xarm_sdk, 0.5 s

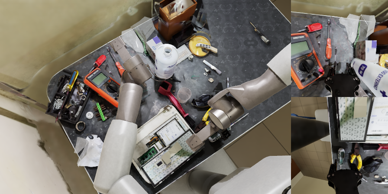R 205 -98 60, -20 -11 -97, 98 2 -21, 45. L 582 43 67, 30 -19 -94, 1 -98 20, 42. Camera 261 194 985, 23 -13 -97, -53 -85 -1
right.set_servo_cartesian([204.6, -98.5, 60.4, -168.0, 5.9, 92.6])
right.set_gripper_position(539)
left.set_servo_cartesian([581.9, 42.8, 67.2, 167.8, -16.8, 4.2])
left.set_gripper_position(503)

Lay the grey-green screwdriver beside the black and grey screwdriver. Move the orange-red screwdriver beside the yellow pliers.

right.set_servo_cartesian([198.1, -102.0, 35.2, -168.1, 5.9, 93.1])
right.set_gripper_position(547)
left.set_servo_cartesian([624.5, 87.0, 57.5, 178.2, -22.9, 0.6])
left.set_gripper_position(497)
